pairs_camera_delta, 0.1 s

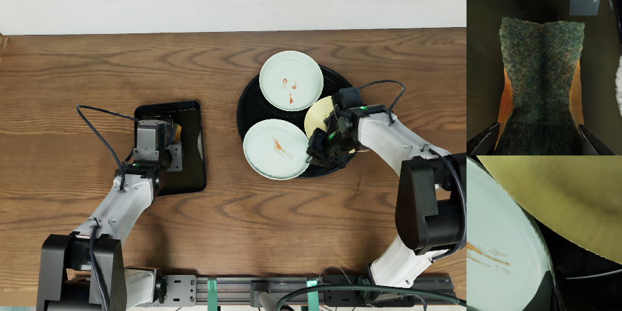R 203 11 875, -37 35 86, 86 48 17, 3. L -172 -14 866, 0 -24 97, 100 -3 0, 49. Camera 866, -2 -34 -94

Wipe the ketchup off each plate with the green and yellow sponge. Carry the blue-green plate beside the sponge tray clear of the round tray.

R: position x=+0 y=-12 z=-21 rotation rx=+2.5 ry=+1.1 rz=+0.1 grip=-3 | L: position x=+4 y=-30 z=-47 rotation rx=+3.4 ry=+3.3 rz=+7.9 grip=-44
